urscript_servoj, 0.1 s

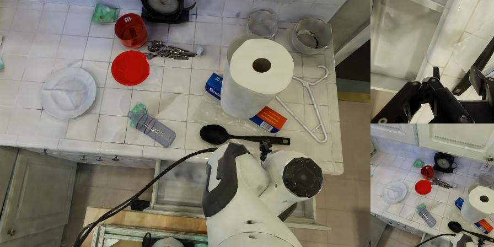R joints -39 -6 -1 -161 6 170 25, 327 -280 111, 18 -13 -97, 92 38 12, 46. Camera 227 -34 860, 26 3 -97, 10 -100 0
servoj([-0.6861, -0.0985, -0.0130, -2.8126, 0.1082, 2.9688, 0.4354])
rq_move(122)

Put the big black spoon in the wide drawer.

servoj([-0.6968, 0.0082, 0.0635, -2.7556, -0.0093, 3.0074, 0.7849])
rq_move(121)
